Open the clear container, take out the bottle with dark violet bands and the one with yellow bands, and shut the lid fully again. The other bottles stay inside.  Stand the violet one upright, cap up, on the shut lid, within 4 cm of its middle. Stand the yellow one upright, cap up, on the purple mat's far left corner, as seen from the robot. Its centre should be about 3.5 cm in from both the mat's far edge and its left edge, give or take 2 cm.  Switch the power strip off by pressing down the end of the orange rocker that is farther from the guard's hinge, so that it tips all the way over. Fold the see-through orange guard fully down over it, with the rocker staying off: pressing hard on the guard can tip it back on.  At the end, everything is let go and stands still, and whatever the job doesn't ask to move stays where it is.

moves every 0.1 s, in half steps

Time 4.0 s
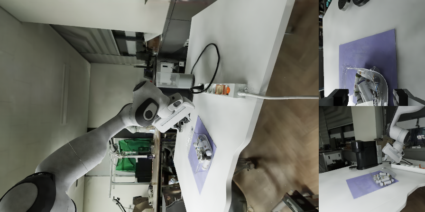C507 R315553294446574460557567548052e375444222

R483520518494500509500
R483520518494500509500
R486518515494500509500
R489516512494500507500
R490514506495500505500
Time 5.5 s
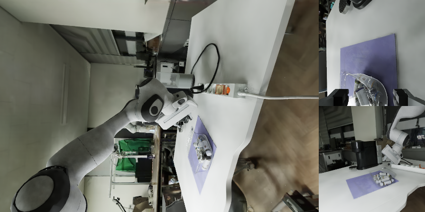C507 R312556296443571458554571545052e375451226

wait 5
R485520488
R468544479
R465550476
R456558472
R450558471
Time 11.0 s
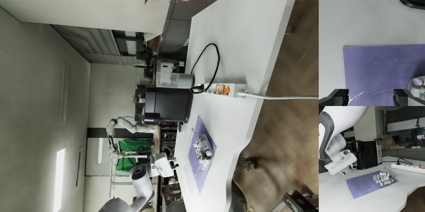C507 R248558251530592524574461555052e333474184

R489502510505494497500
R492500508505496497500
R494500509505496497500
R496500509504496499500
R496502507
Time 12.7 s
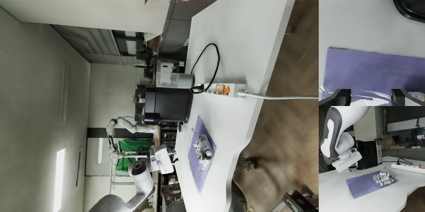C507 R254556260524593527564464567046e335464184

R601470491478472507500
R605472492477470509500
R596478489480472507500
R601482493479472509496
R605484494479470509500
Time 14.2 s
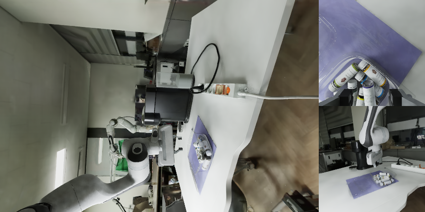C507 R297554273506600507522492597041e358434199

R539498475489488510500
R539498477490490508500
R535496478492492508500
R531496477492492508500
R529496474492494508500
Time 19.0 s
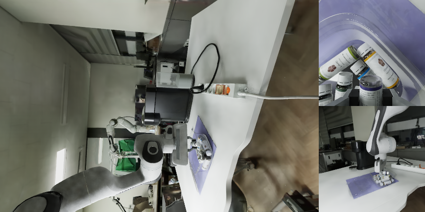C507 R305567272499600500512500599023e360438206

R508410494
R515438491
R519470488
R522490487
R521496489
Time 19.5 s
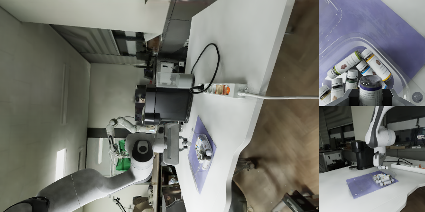C507 R304559272499600499513501599023e363433204

R517492492
R510488494
R501486496
R499490498
R498496500
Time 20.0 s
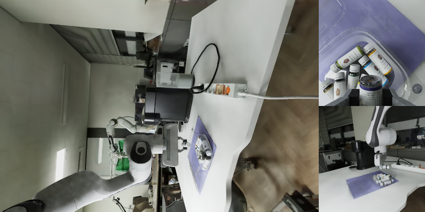C507 R306557271501600500512500599023e364431202

hold
R499506504
R499506504
R497506503
R497506503
R497506503
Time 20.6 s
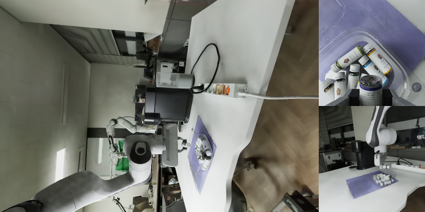C507 R306557271501600500512500599023e364430202

R497506503
R497506503
R497506503
R497504503
R497504503
R497502503
R497500503
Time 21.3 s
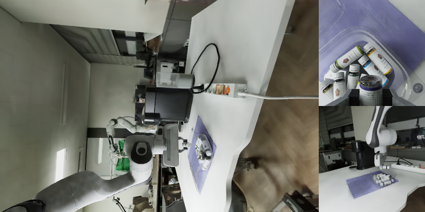C507 R306557271501600500512499599023e363431202

R497498503
R497498503
R497498472498514501500
R498500442498526500500
R501500432498528500500
R505498408498532501500
R512490398500536502500
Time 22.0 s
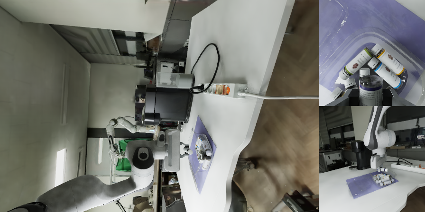C507 R304560264501600500527499596023e362430200

R518482407500534502500
R521478402498536501500
R524476399498540501500
R523478411497536503500
R524482405497538503500
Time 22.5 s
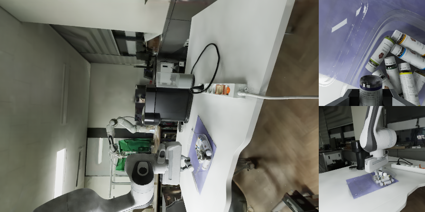C507 R304560249502600500547499588023e361426192

R523488401497540503500
R525490411498536501500
R523504409500536502500
R523516409500538502500
R522522415498536501500
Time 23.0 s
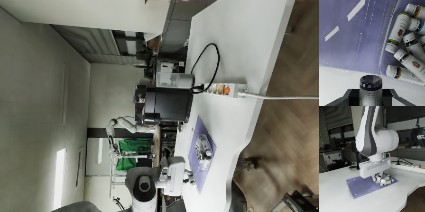C507 R305562234501600500566499575023e360424186

R522534423498532501500
R521542435498528501500
R518548447500524502500
R515546456500520502500
R514544469498514501500
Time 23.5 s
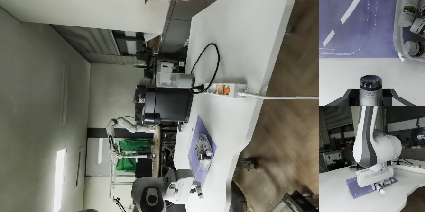C507 R306570224501600500576499565023e356426183

R512538478498510501500
R510532484498508501500
R507526489498508501500
R504522491498506501500
R504518493498506501500
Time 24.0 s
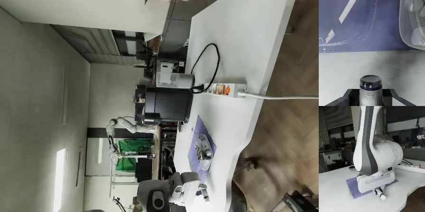C507 R307575222502600500577499563023e353429184

R501518494
R501520496
R499520496
R499516498
R499512498
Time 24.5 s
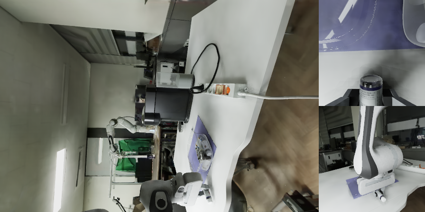C507 R307577222502600500577499563023e352431184

R500506498498504501515
R501504496497504503515
R501504496497504503511
R501504496
R504502499
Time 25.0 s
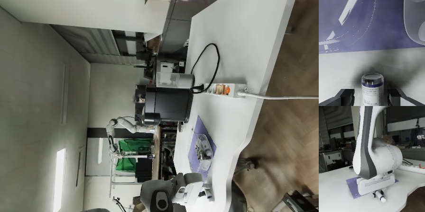C507 R307578221501600499579500561038e352431185

R504502499
hold
hold
hold
hold
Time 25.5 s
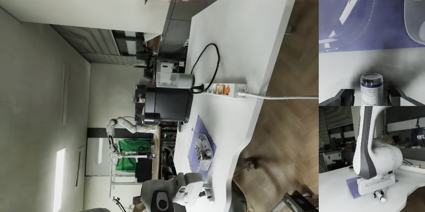C507 R307578221500600499579501562038e352432185

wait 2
R502456499500494498500
R502414499500488498500
R503376511500480498500
R510348519500474498500
R520366542499470498500
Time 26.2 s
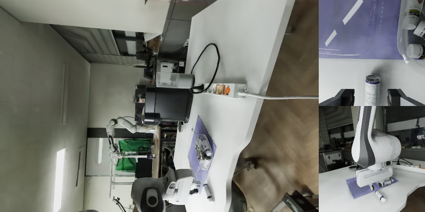C507 R305568224499600500574501568038e356426183

R528396561499470496500
R532434568500472494500
R533468579500472494500
R525486587500472494500
R516494589500474494500
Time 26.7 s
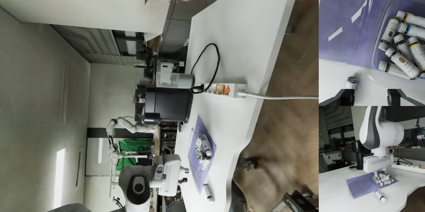C507 R309555239497600500559501580038e365419185

R509498593500474494495
R505504594498474493495
R502508589498474493500
R501508568498480493500
R500506558498484493500
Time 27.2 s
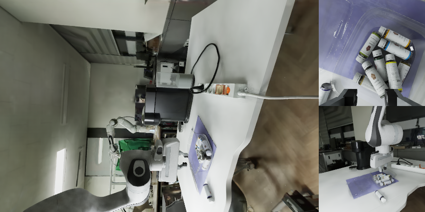C507 R311555254497600500548501588032e366422193

R498504547500486494500
R499502543500486494500
R500500541500488494500
R501500537498488493500
R502498533498490493500
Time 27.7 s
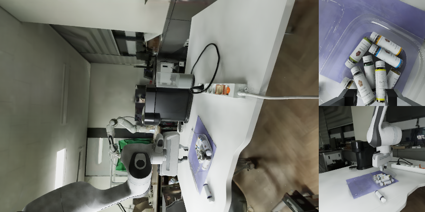C507 R311556261497600501542501591032e366425196

R503498530498492493500
R503498528498492491500
R502498525498492491500
R502498523498492493500
R501498519500494494500
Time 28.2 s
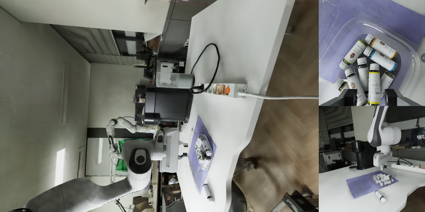C507 R311556265497600500539501592032e366426198

R502498515500496494500
R503498511500496494500
R502498509500496494500
R502498509500498494500
R502496509500498494500
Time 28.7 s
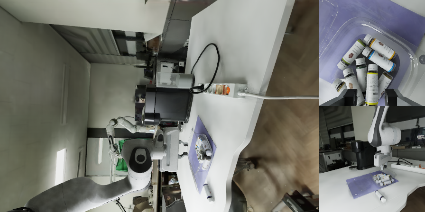C507 R311556265498600501537500593032e366426198

R502498507498500493500
R501498504
hold
hold
hold
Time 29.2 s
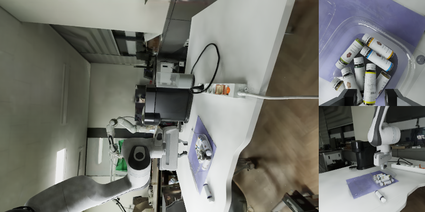C507 R311556266500600500537500593032e366427199

hold
hold
hold
hold
R500528498500504500500
R500558500500506500500
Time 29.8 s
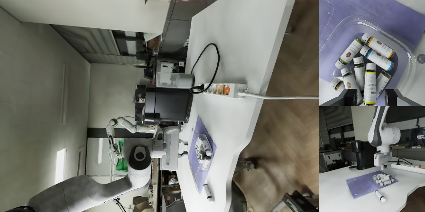C507 R312557266501600499538500592032e365427199

R500566500502508500500
R497578503503506503500
R494580507503504505500
R492566508
R492550508503502505500
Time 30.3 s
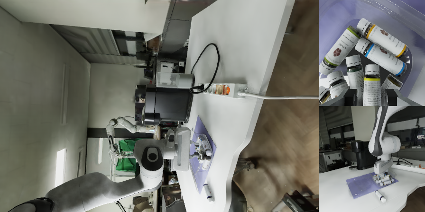C507 R313570265503600499540500592032e361434203

R499528506502502507500
R506512501502502507500
R513502497502502507500
R518500494502502507500
R518504492500502506500
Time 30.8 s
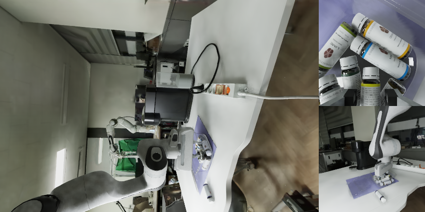C507 R313573266503600499540500592032e360437205

R519508490
R519508488
R519506488
R519506488501500504495
R519506488501500504495
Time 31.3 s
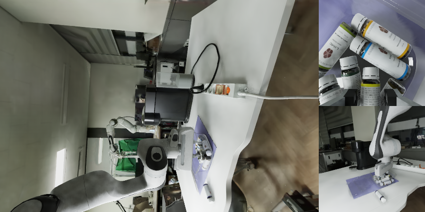C507 R313573266502600499540500592028e360437205

R519506488501500504490
R519508488501500504490
R520506487500500502495
R519508488500500502490
R519508488498500501495
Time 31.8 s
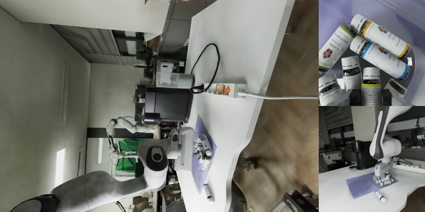C507 R313573266501600500541499591022e361436205

R519508488498500501495
R519496488498500501495
R519484488498500501505
R519450488
R517416490
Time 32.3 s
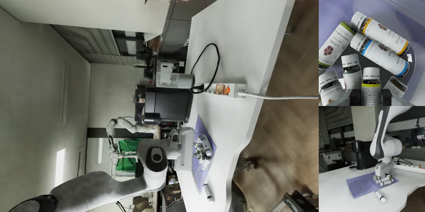C507 R314572265501600500541500591022e362435204

R513382491
R508356494
R506380493
R506416491
R508454492
